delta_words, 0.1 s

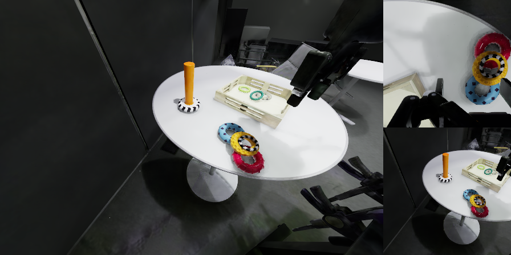R 259 151 237, -1 100 -4, -91 -3 -42, 74. Camera 346, 1 72 69, 100 -2 0

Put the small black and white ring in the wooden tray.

R left 57 down 43 away 1 tipaway 1 cw 2 close 1
